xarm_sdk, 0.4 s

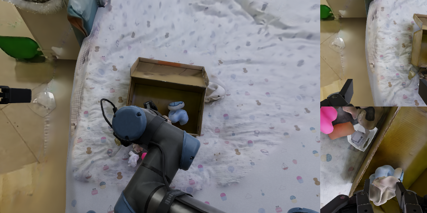R 457 24 167, 41 -20 -89, 88 36 32, 37. L 377 349 460, 50 -1 -86, 0 -100 1, 88. Camera 118 9 921, 47 2 -88, 5 -100 0
right.set_servo_cartesian([457.1, 23.6, 167.3, 160.0, 18.8, 105.4])
right.set_gripper_position(356)
left.set_servo_cartesian([376.7, 349.3, 460.4, 179.6, -30.1, 0.0])
left.set_gripper_position(850)

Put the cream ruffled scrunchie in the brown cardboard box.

right.set_servo_cartesian([478.6, 29.4, 186.3, 156.1, 16.7, 86.5])
right.set_gripper_position(0)
